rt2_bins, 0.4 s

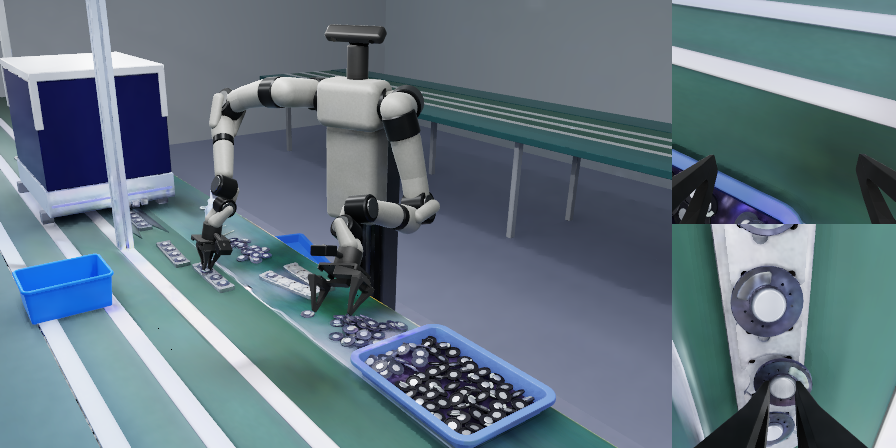R 317 -347 29, 18 -10 -98, 90 -39 20, 16. L 590 282 185, 73 13 -67, -2 -98 -20, 89. Base. Camera 1628 961 825, -79 -51 -34, -54 84 0

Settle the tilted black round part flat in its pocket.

0 126 133 128 128 126 129 251 128 128 128 128 128 128 2 128 128 128
